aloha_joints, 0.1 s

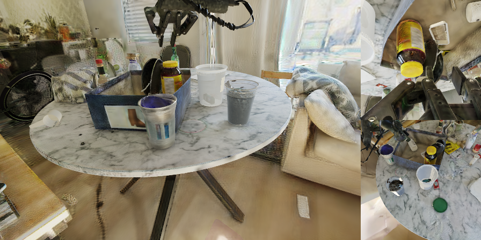R joints 0 24 -46 -105 51 100 -121, 532 -267 241, 24 52 -82, -84 54 10, 32. Camera 101 -656 286, 68 57 -46, 61 -79 -6
[0.007, 0.418, -0.802, -1.829, 0.898, 1.746, -2.112, 0.36]

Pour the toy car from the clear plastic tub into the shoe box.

[-0.178, 0.631, -0.696, -1.559, 1.025, 1.587, -2.242, 0.36]
